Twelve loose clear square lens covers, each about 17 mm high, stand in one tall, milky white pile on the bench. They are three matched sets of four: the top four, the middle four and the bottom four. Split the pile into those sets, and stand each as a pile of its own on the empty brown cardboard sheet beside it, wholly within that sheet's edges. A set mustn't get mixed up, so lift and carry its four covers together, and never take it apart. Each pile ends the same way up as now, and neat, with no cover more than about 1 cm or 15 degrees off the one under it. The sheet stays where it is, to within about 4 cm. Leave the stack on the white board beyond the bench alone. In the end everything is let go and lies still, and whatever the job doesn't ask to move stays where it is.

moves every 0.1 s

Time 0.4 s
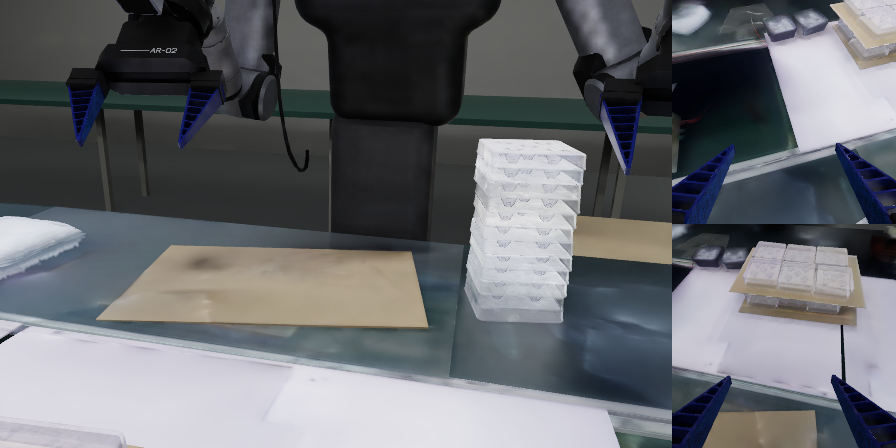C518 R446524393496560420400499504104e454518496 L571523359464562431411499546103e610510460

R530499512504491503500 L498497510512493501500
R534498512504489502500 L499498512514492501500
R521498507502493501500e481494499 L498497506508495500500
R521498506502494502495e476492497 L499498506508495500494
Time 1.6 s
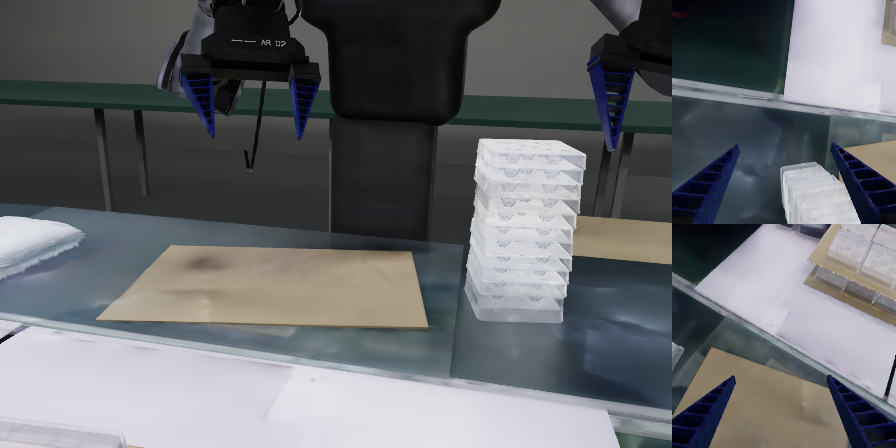C518 R477523404516572433404494471095e443513487 L570522371478589460402481511094e616496438

R522497507502493501500e484489484 L499499507509495501500e508484489
R528498511503491503500 L500500512514492501500e514473486
R522498507502493502500 L502500506509495500500
R522498507502493501500e493490481 L501501507509495500500
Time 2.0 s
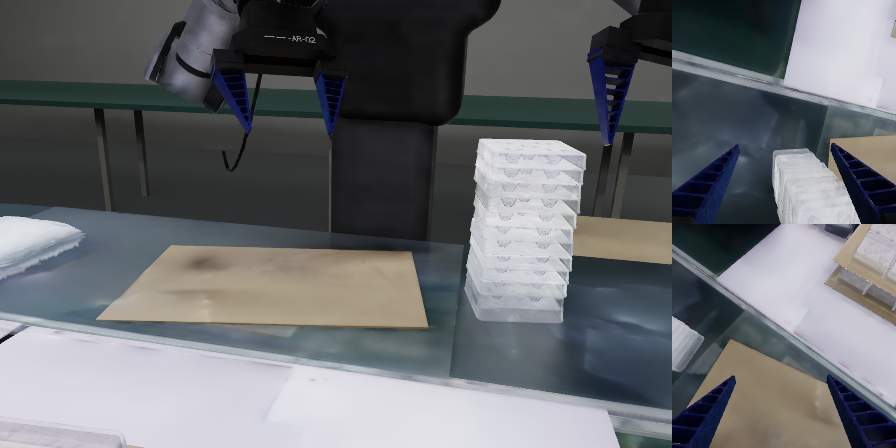C518 R487523408521575438408493461095e440510480 L570522374480594472402478499094e619489433

R529499511504491502500e491485473 L500501512514492501500e508477488
R520499507502493502500 L500499507509495500500e510478492
R521499507503493502494 L501500506509494500494
R529500511504491502494e494479468 L499500511513491501494
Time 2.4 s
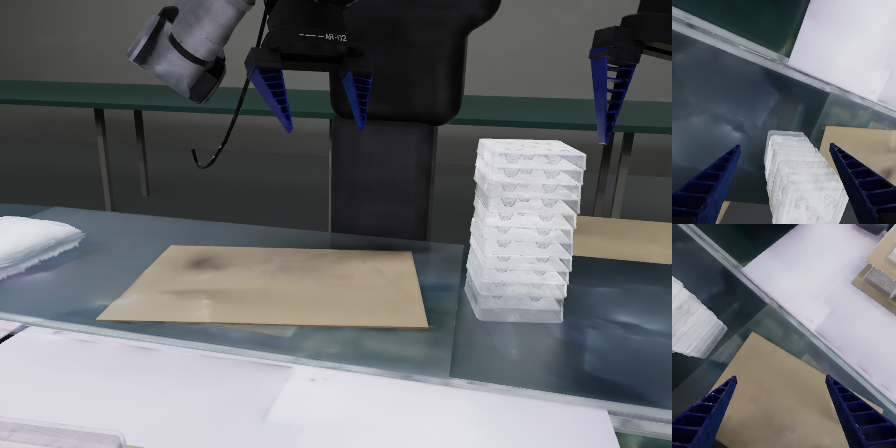C518 R498522412526579444413494451091e438505470 L570522379481597486404479485090e620482430

R519498506502494502500 L500499507509494501500e505482494
R519499507502493502500 L501500507509495501500e505483495
R529499511504491502500e507483472 L500500511514492501500
R521499507503494502500e500480476 L500500507509494500500
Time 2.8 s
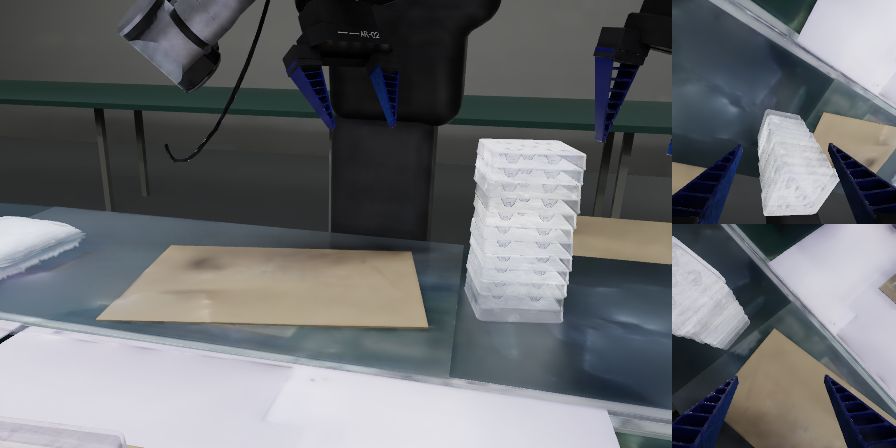C518 R507522416530582451419495442090e439498460 L570522382480598500406481472089e621476427

R519499506502493502495 L500500507509494501495
R528500511504491502495 L499500512514492501495e502484494
R521499507502494502500e508484480 L501499507509494500500e504482496
R520499507502494502500e506480479 L501500506509494500500
